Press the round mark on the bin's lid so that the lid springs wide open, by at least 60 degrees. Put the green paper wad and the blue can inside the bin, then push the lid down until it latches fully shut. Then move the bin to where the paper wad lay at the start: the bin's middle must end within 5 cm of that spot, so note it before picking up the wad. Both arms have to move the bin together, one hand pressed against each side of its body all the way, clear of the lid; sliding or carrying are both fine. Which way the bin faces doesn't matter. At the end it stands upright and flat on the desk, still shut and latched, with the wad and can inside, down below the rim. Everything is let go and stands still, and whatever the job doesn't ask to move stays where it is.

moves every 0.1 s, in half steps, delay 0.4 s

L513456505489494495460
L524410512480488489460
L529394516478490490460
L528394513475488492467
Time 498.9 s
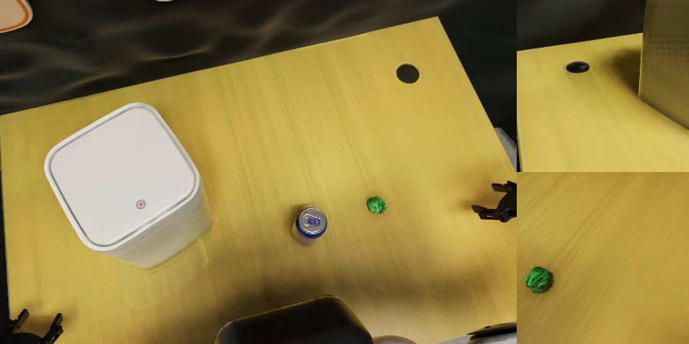C570 R620720318464584541573498569064e618655243 L395721259511558580599497488065e437678191

L527392515477490494479e413456486
L525394515477492492494e388430486
L524394512475492494500
L525392515474492495500
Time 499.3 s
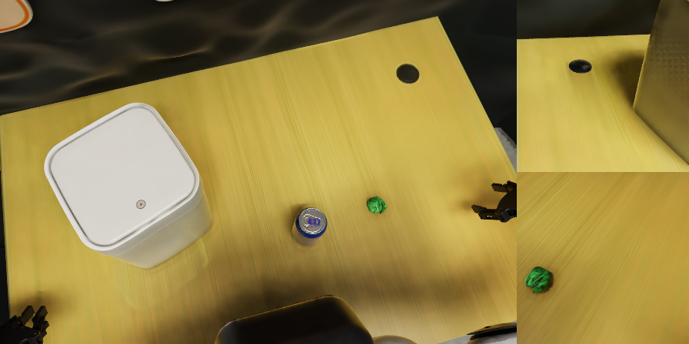C570 R620720318464584541573498569064e618655243 L400704261510568572599485500014e432676191

L534394519476494496500e383358530
L542398523477494494500e404336527
L554410530477492494500
L564418539479492495500
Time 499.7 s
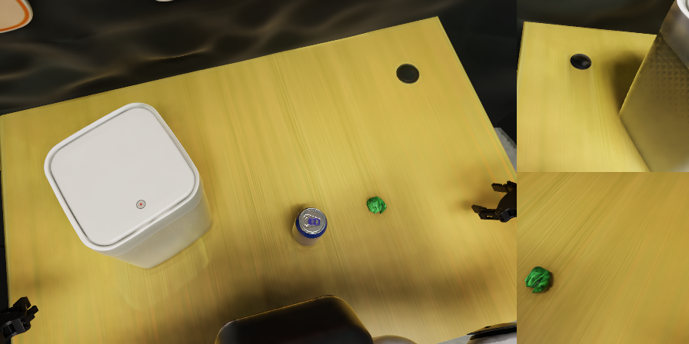C570 R620720318464584541573498569064e618655243 L406682264510579560596476516000e411661192

L565440537486496498500e479368550
L559460536490498499500e495394536
L556472531490496498500
L535478524
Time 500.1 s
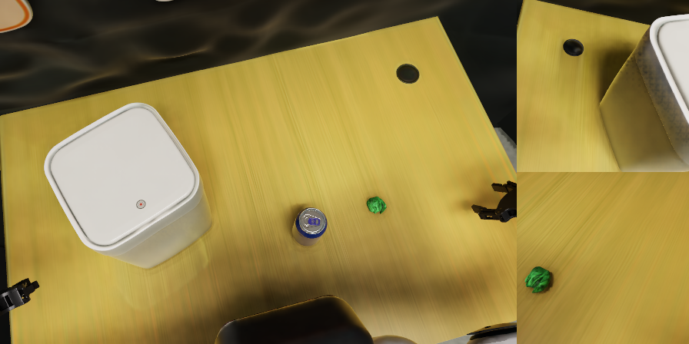C570 R620720318464584541573498569064e618655243 L416663270513588546591471529000e393632201

L539482525496500499500
L552482530491496496500
L559476534495496497500
L541480525496498499500
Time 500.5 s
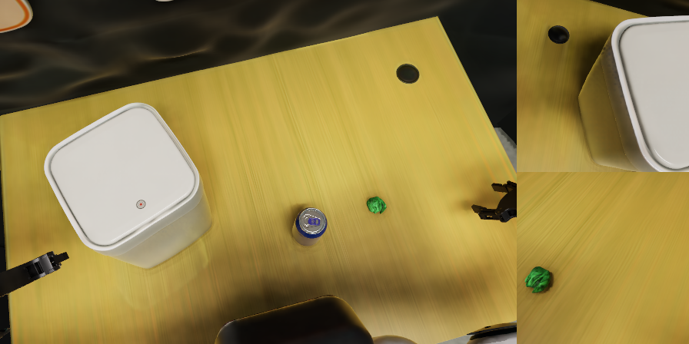C570 R620720318464584541573498569064e618655243 L428655276514591539589471535000e391610211

L536484522498500500500
L534486519497498497500
L532486519
L528490513499500498500
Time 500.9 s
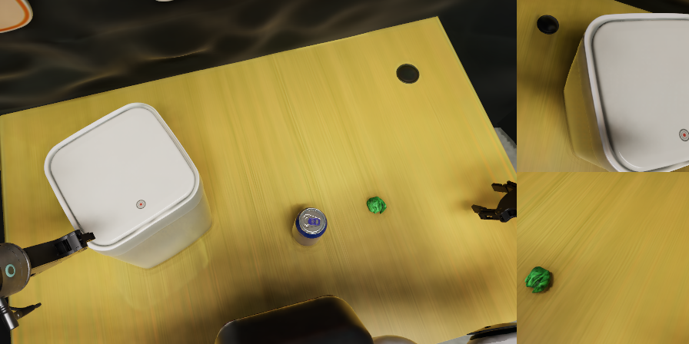C570 R620720318464584541573498569064e618655243 L438653281515593534587471540000e393601220

L522492512496500499500
L516494508
L514494508500500498500
L511496507
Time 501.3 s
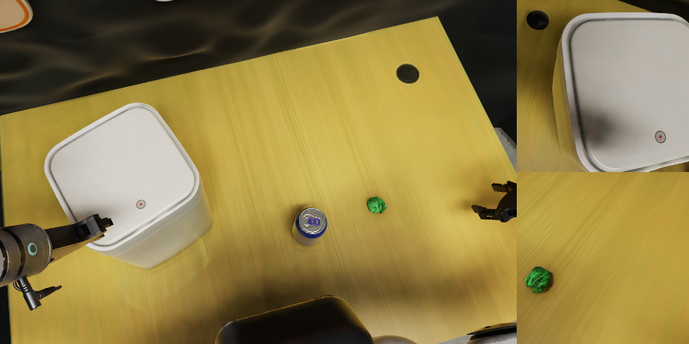C570 R620720318464584541573498569064e618655243 L444651285516593532586471542000e396597227

L509498506498498500500
L509496504
L509496504
L509498504
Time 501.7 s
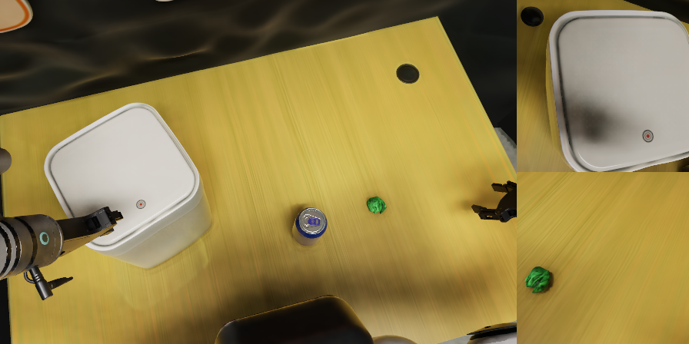C570 R620720318464584541573498569064e618655243 L447650287517594531586471542000e398596231

L505498503
hold
hold
hold
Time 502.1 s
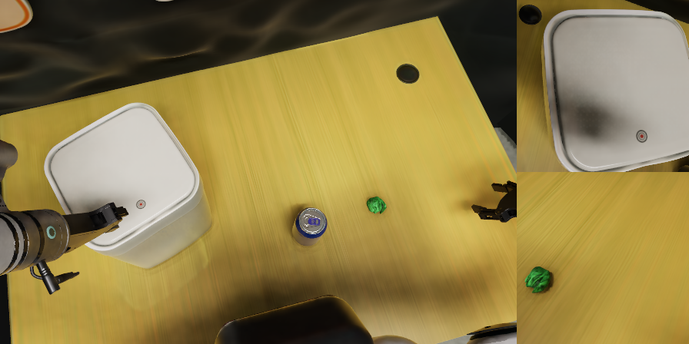C570 R620720318464584541573498569064e618655243 L449649288517594530585471543000e399595233

hold
R488504499499496498500 L501504504500504500500
R477508500499490498500 L500510508500508502500
R471510499497488497500 L501512511501510502500
R469510498497488497500 L502510509501510502500
R469510500497488497500 L502512509501510502500
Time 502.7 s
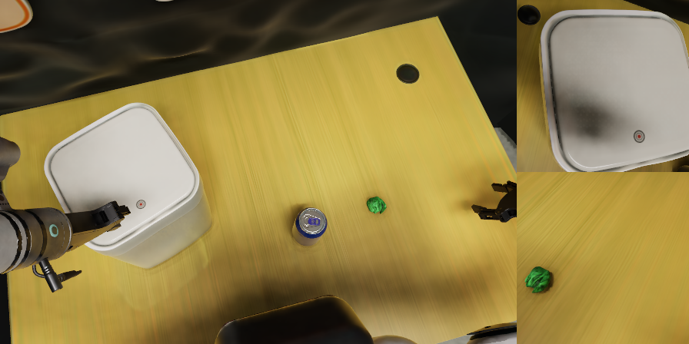C570 R620720318464584541572497569064e618656243 L450649288517594530586471543000e399595234

R475508500497490497500 L502510509501508502500
R475506502499490498500 L502510509501508502500
R471510499499490498500 L502512509501510502500
R469510498497488497500 L504512509501512502500
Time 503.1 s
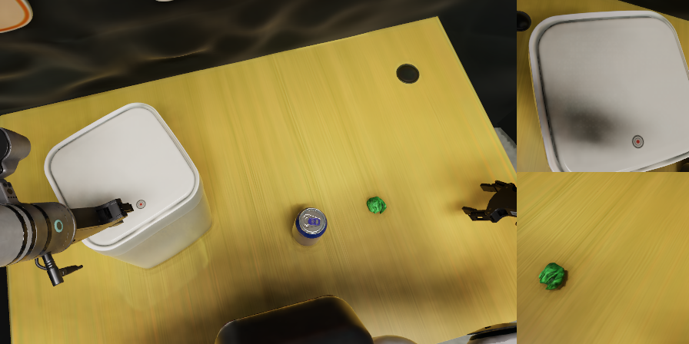C570 R615722318463586536567497575064e617656244 L450651290517594530589472536000e399597236

R469510500497488497500 L502512509501510502500
R471508501497488495500 L501512511501510502500
R475508500499492498500 L500510508501508502500
R475508500499492498500 L502510507501508502500
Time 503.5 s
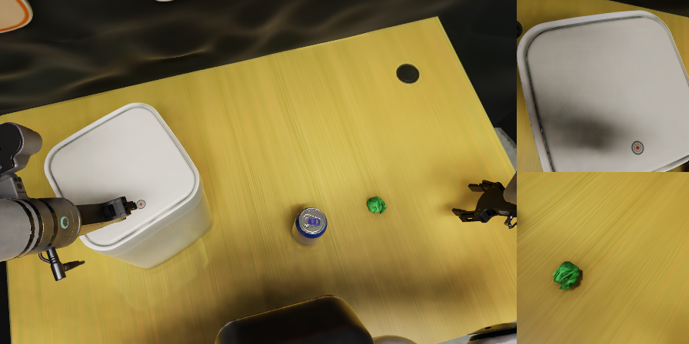C570 R610724318462587532561497579064e616658245 L450653292517594530592474529000e399599238

R473510499497490497500 L502510509501510502500
R471508501497488497500 L502512509501510502500
R471508501497488497500 L501512511501510502500
R469508500497488497500 L502512509501510502500
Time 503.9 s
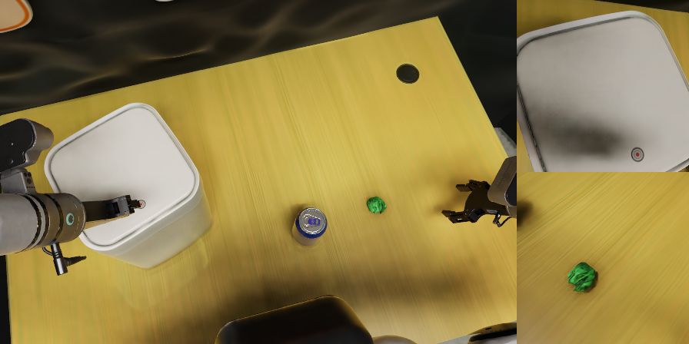C570 R604725318463588528555497584064e616659247 L450655294517594530594475523000e400601240

R475508500499490498500 L502510507501508502500
R475508500499490498500 L500510508501508502500
R473508499497488495500 L502512509501510502500
R471508501497488497500 L502512509501508502500
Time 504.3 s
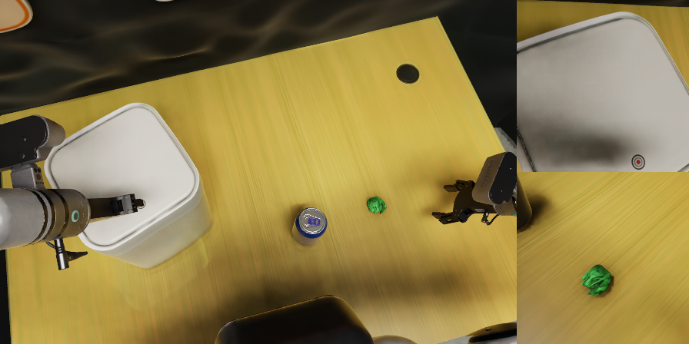C570 R599727318463590523548497588064e615659249 L451657296518594530596477515000e400602242

R473508501499490498500 L502512509500508502500
R475508500499490498500 L502510509500508502500
R477506500499492498500 L502508507501508502500
R483504502499494498500 L500506506501506502500
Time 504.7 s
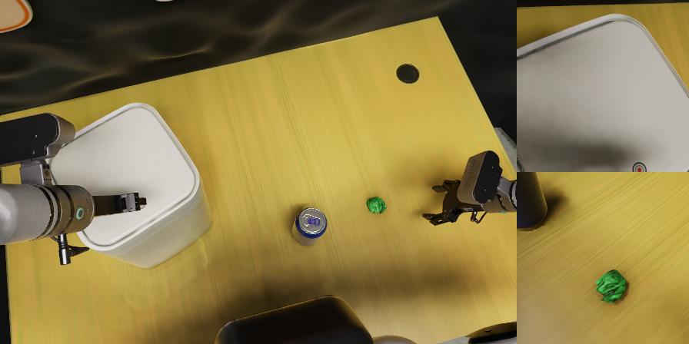C570 R594729318464591518541498591064e614660252 L451659297517594530597479508000e400604243

R484504500499494498500 L501510504502504500500
R484504500498494500500 L501512502502504500500
R484504500498494500500 L501514502
R486504498499494498500 L501514502500504500500
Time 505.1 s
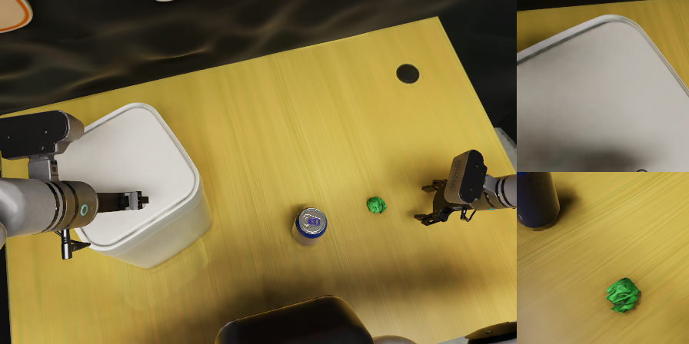C570 R590730318464592515535498594064e612661254 L451661299517594529598481503000e401606244

R486504498499494498500 L500514500
R488504499 L500512500
R490504499498496500500 L500510500500502502500
R490504499 L500508500
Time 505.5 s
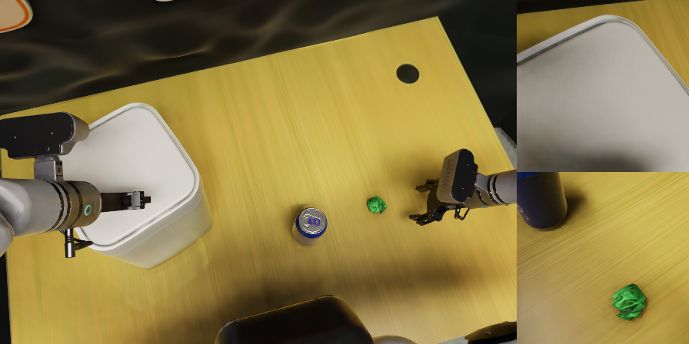C570 R587731318465593513531499595064e612661256 L451663300518594530598481500000e400607245

R489502501500496500500 L501508502
R490504499500496500500 L501508502502504500500
R490504499499496498500 L502508500
R490502499 L500508500
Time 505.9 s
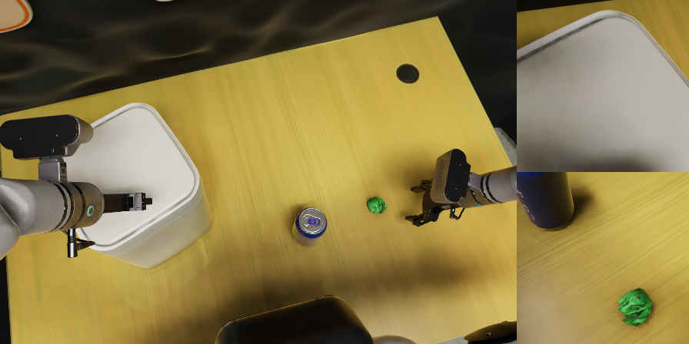C570 R585731318466593511529499596064e611662257 L451666300517594529598482500000e400608245

R489502501500496500500 L501508502
R490504499500494500500 L500510500500502500500
R490504499 L500510500
R490502499498496500500 L500508500500502500500
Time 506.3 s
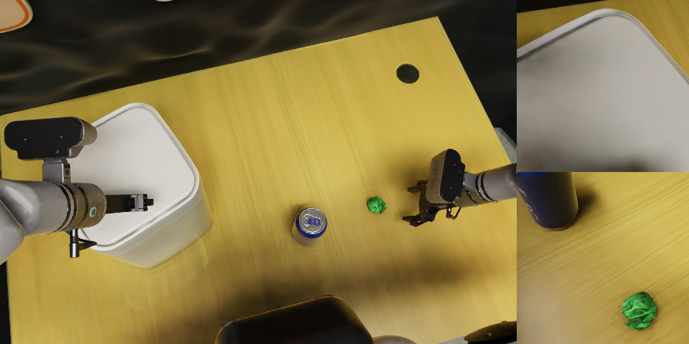C570 R583732318466594510527499596064e610662258 L451667300517594529598483498000e400609245

R492502500 L500508500
R496500501 L500506500
hold
hold
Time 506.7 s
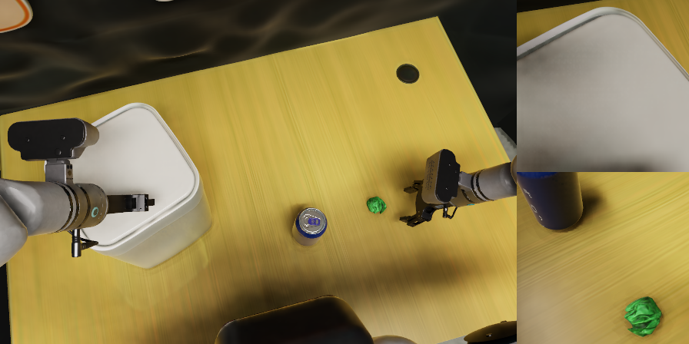C570 R582733318466594509524500597064e610662258 L452669301518594529598483497000e400610245

hold
L500504500
L500508500500502502500
L500512498
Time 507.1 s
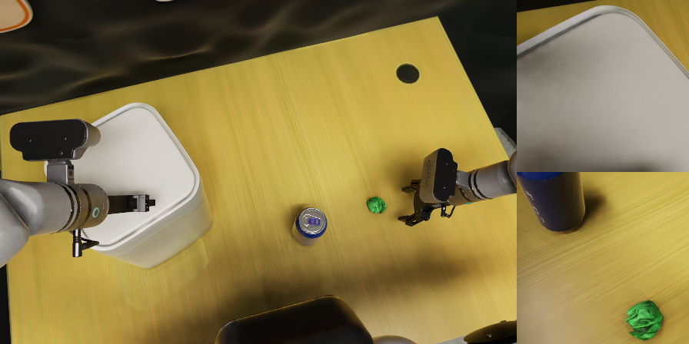C570 R581732318466594508523500597064e610662259 L452669301518594529598482497000e400611245

L502506500
L500506500
L500508500
L500512500
L500510500
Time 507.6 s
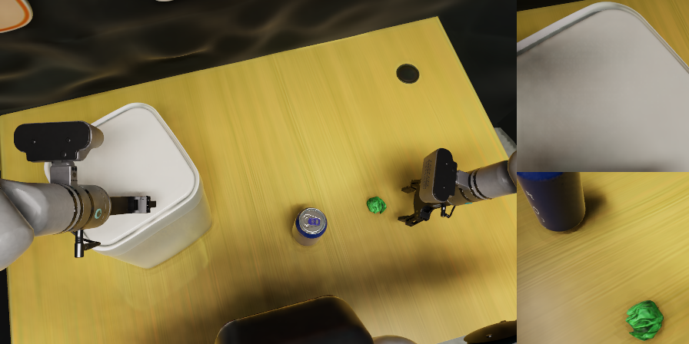C570 R581733318466594508523500597064e610662259 L452671301517594529599483495000e400611245

L500500500
L500500500500500500500
hold
hold
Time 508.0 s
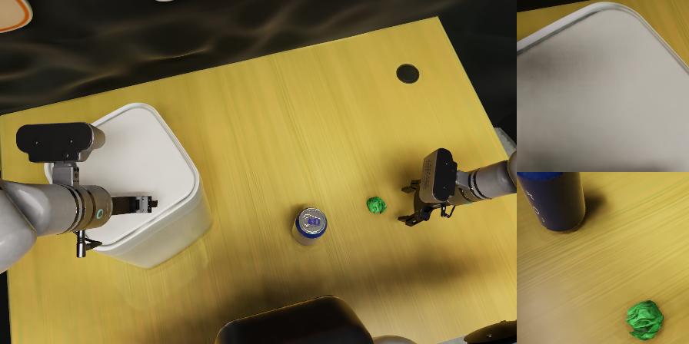C570 R581733318466594508523500597064e610662259 L452672301517594530598483495000e400612245

L507468489501508502500
L516434479503518505500
L522430479506526508500
L520446478508530510500
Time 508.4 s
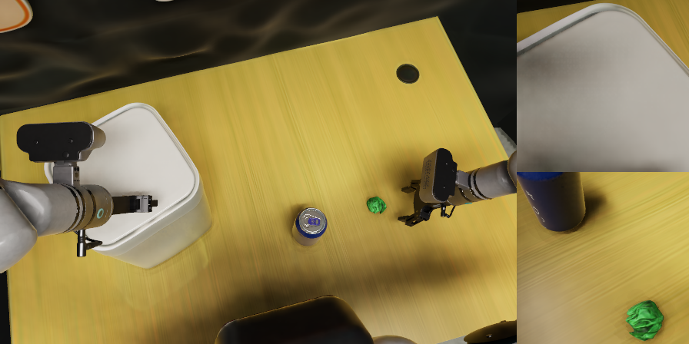C570 R581733318466594508523500597064e609662259 L452672302517594530598483495000e400611246

L521454476506532510500
L521454476506532510500
L521454476508532510500
L522454477508532510500
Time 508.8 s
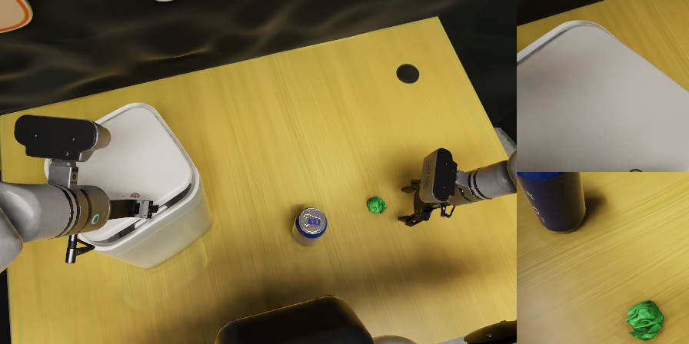C570 R581733318466594508523500597064e609662259 L455661298518594530597488480000e402606246

L514472487504518507500
L505488497
hold
hold
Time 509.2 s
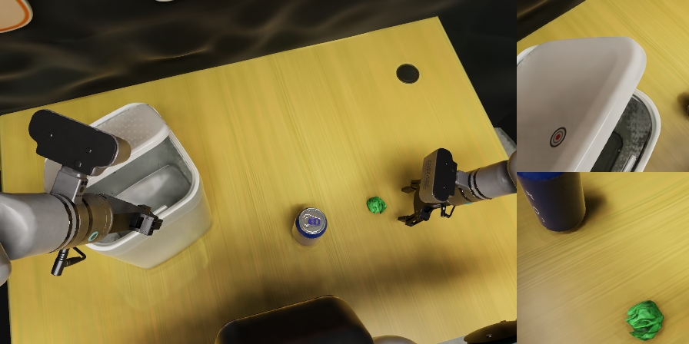C570 R581733318466594508523500597064e609662259 L459652292518594529590496457000e404601248

hold
hold
hold
hold
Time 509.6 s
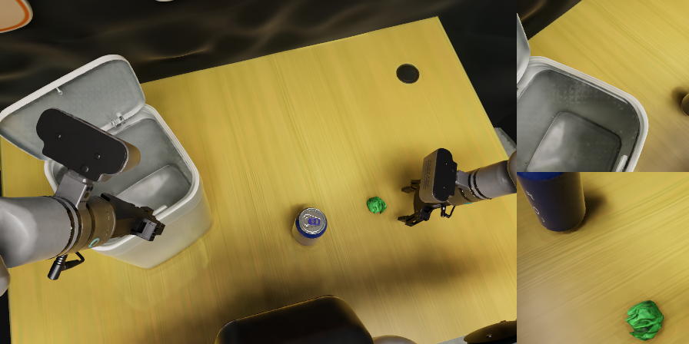C570 R581733318466594508523500597064e609662259 L461650291517594530588499452000e406599248

L528506503498508500540
L558512507498516501540
L574514509497520503540
L548506506498512501536
L542518505500508500522
L550534507500510502511
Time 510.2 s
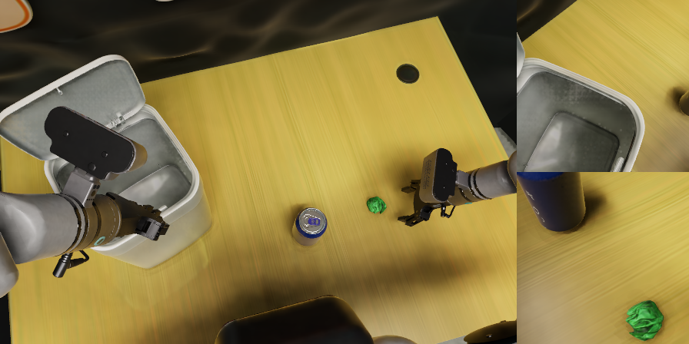C570 R581733318466594508523500597064e609662259 L464651292518594528586499450019e407599251

L563542506498514501500
L540524504500508500500
L534528503500504500500
L544544505500504500500
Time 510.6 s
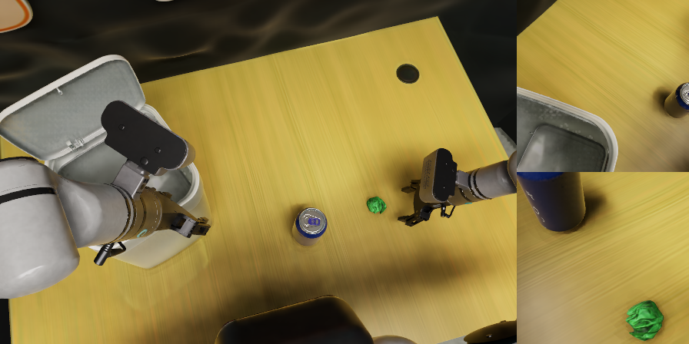C570 R581733318466594508523500597064e609662259 L474654293518595525582499443063e414600258

L553554503498508501500
L532532502500506500500
L532532502500504500500
L540548504500504500500
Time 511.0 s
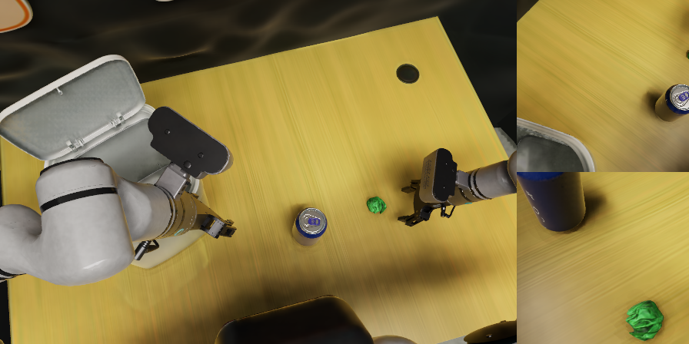C570 R581733318466594508523500597064e609662259 L483661294519595524580500439064e420603264

L549558502498506500500
L531534502
L531534502
L538548506500504500500
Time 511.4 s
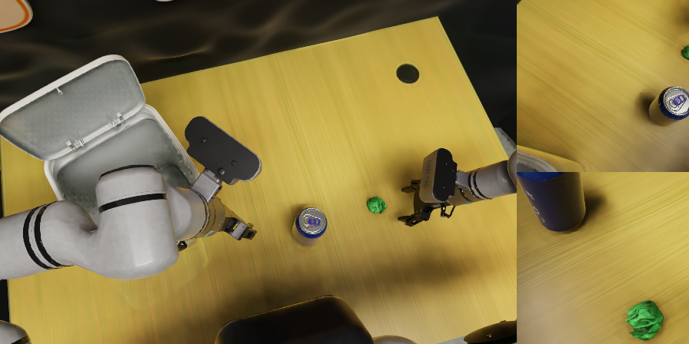C570 R581733318466594508523500597064e609662259 L489668295519595523578500437064e425606268

L547558502500506500500
L531534500
L531534500500504500500e527534509
L538548506e534542511
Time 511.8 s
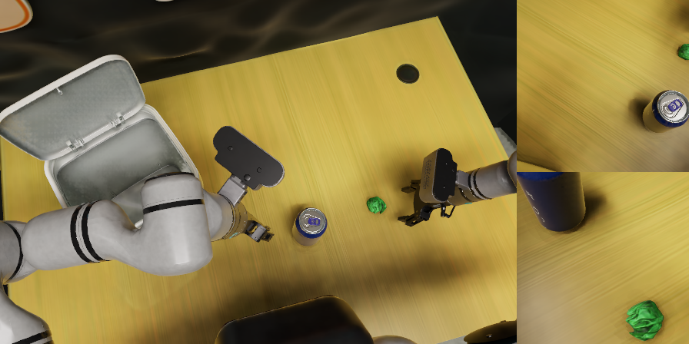C570 R581733318466594508523500597064e609662259 L497679296519596522577500436064e431612271

L546562499498504500500
L529536499
L529536499498504500500
L538550504
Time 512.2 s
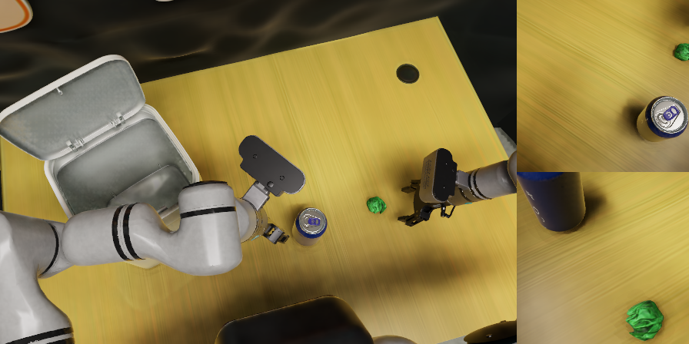C570 R581733318466594508523500597064e609662259 L504688297519596522575500434064e437618274

L544554499498504500500
L532534498
L525528500
L524528502500504500500
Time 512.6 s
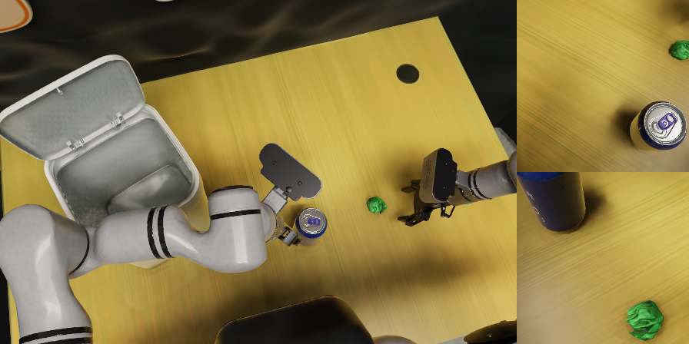C570 R581733318466594508523500597064e609662259 L511697298519596521574500433064e443624275

L523526500
L521522499
L516518500
L513514499
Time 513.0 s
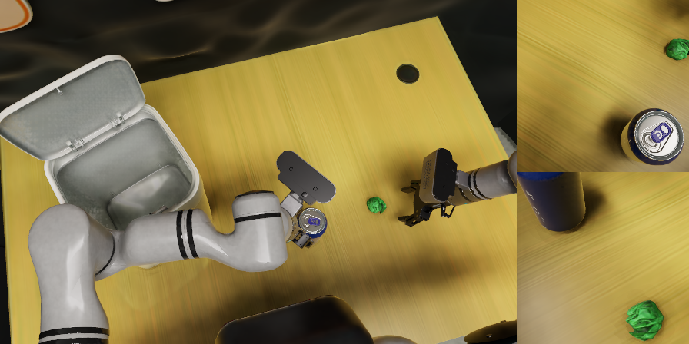C570 R581733318466594508523500597064e609662259 L516705298520596520573499432064e448629275

L511510499
L511510499
L510510501
L508508500
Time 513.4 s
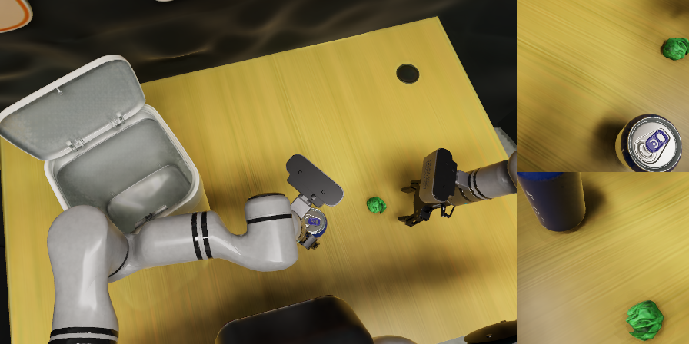C570 R581733318466594508523500597064e609662259 L520709299520596520573499431064e451631275

L508508500
L508506500500504500500
L506504500
L505502497
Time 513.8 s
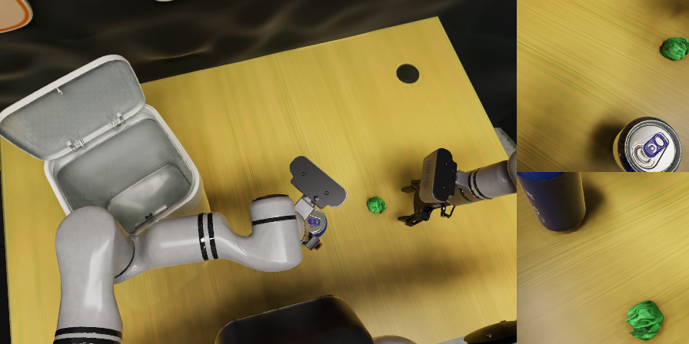C570 R581733318466594508523500597064e609662259 L521711299520596520573499431064e453632275

L503500497
hold
hold
hold
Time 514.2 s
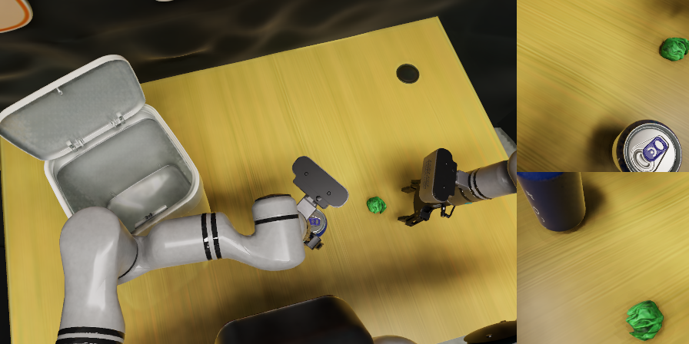C570 R581733318466594508523500597064e609662259 L522712299520596520572500430064e454633275

hold
L508522502
L513544505500500500500
L522536518
L533516531
L530504526
L520502511
L509500504
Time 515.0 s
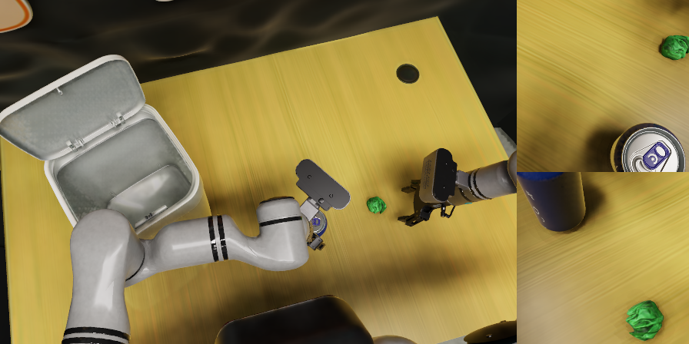C570 R581733318466594508523500597064e609662259 L524717300520596520571500430064e456635274

L506500501e506490501
L502500500500498500460e504490501
L497498503502498500460
L497498505502500500460
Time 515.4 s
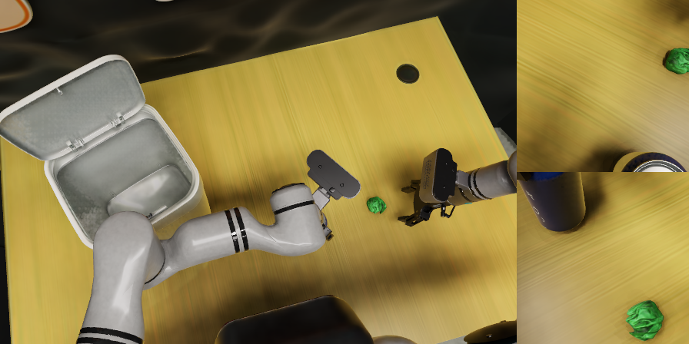C570 R581733318466594508523500597064e609662259 L528719305520596520571500430064e462635274

L499500504500500500460
L500500502500498500460
L496452501
L493406502
